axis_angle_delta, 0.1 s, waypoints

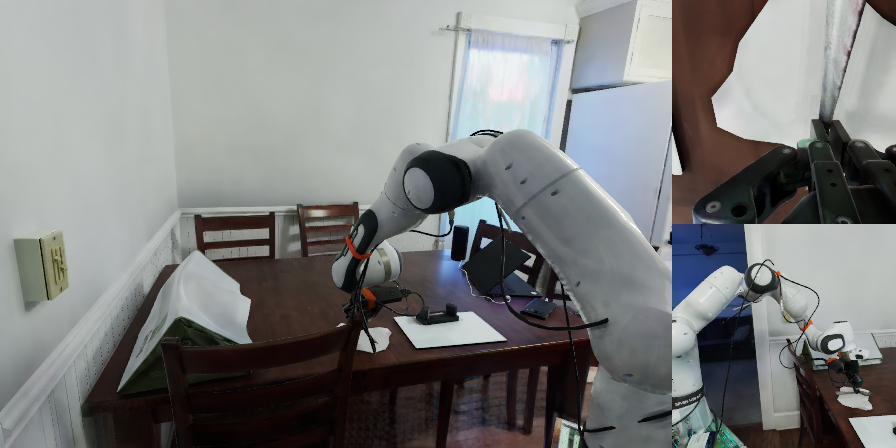R 613 -365 43, 10 -22 -97, 64 76 -10, 9. Camera 90 568 598, 55 -81 -22, -82 -57 2

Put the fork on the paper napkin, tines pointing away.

position: 0.5 0.7 -0.3; rotation: 0.74 -0.66 -0.13 2.1; gripper: 2.8
